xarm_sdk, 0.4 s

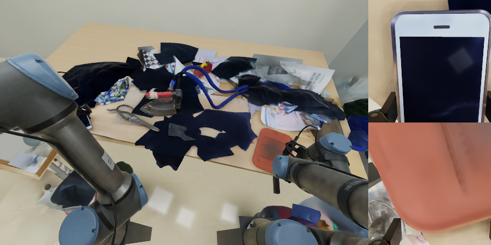R 275 -481 4, 0 0 -100, 75 -66 0, 87. L 507 601 11, 0 0 -100, 57 -82 0, 83. Camera 1 -1 806, 55 3 -83, 5 -100 0
right.set_servo_cartesian([275.3, -480.8, 3.7, 180.0, 0.0, 48.5])
right.set_gripper_position(845)
left.set_servo_cartesian([507.1, 600.5, 10.7, -179.9, 0.2, 35.0])
left.set_gripper_position(808)

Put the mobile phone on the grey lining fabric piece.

right.set_servo_cartesian([276.0, -488.3, 74.9, 180.2, -1.0, 49.3])
right.set_gripper_position(850)
left.set_servo_cartesian([503.1, 548.6, 72.1, -179.9, 0.2, 36.4])
left.set_gripper_position(633)
